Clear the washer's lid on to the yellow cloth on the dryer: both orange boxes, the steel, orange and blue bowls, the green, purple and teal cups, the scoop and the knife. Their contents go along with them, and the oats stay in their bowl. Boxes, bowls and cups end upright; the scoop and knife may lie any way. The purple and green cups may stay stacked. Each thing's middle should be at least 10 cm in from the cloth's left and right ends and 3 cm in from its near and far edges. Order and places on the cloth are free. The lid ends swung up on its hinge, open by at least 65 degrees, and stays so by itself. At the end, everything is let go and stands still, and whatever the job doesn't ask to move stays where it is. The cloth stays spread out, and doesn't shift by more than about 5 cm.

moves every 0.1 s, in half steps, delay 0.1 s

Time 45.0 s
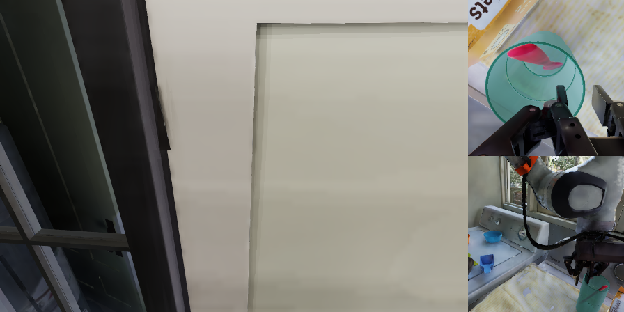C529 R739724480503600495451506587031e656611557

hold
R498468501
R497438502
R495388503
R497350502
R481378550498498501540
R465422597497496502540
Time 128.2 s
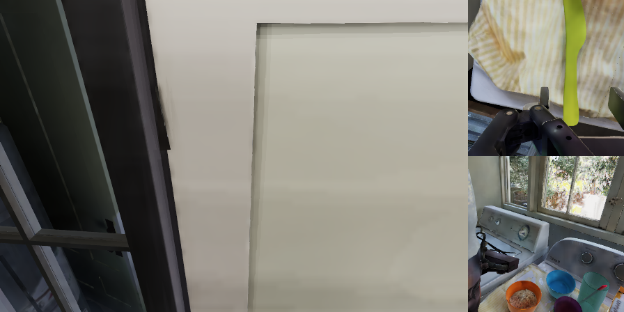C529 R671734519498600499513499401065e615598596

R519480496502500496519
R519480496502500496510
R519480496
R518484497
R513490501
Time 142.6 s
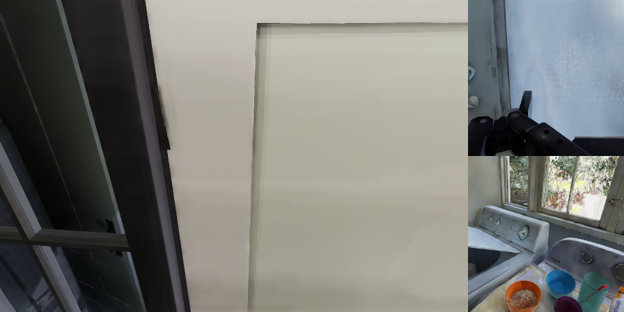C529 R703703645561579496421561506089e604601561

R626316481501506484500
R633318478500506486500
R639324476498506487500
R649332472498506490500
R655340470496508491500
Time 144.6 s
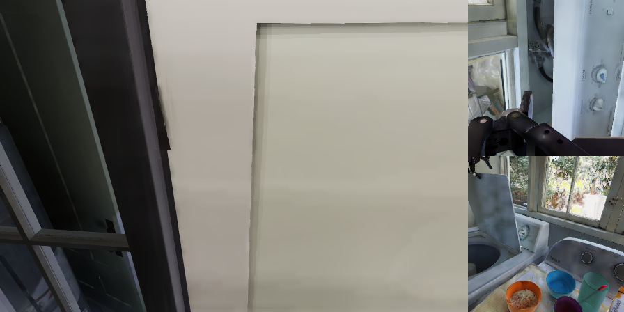C529 R773648638565576495424565508088e628597581

R385448507498502511500
R369442515501500509500
R364448514502500506500
R394474508
R423498502
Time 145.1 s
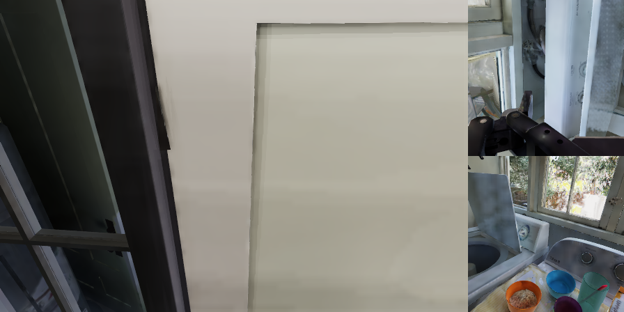C529 R760638639563578495423563507088e622597575

R450514501499504506500
R464520501499504506500
R472516505
R482506505
R490498502
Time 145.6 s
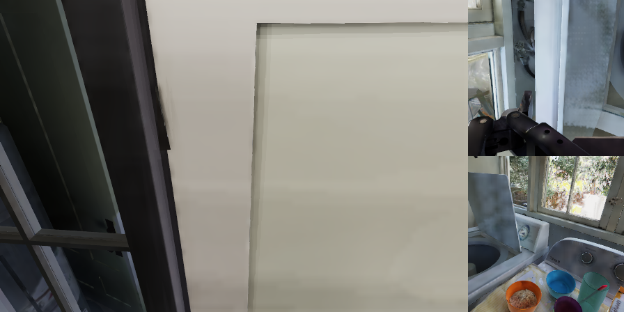C529 R753639639561579494421561508088e619598571

R497494499
R501496497
hold
hold
hold
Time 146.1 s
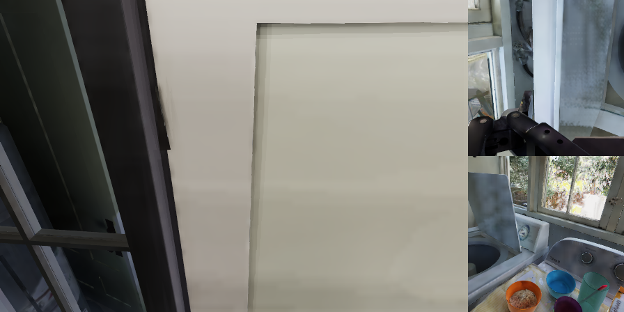C529 R752639639561579494421561508088e618598570

hold
hold
hold
hold
hold
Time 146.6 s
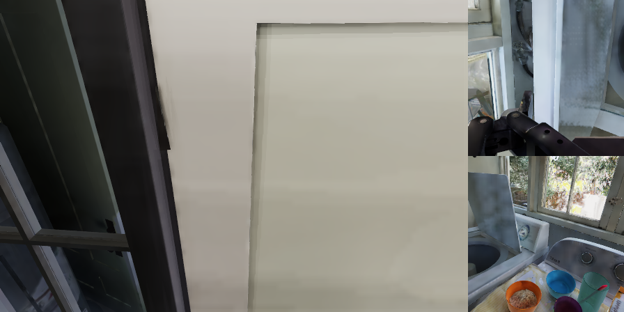C529 R752639639561579494421561508088e618598570

hold
hold
hold
hold
hold
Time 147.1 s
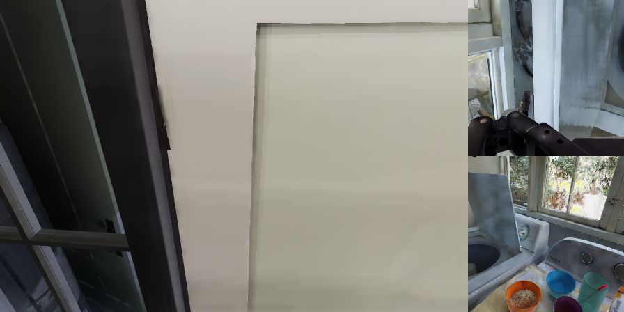C529 R752639639561579494421561508088e618598570

hold
hold
hold
hold
hold
R503498501
done
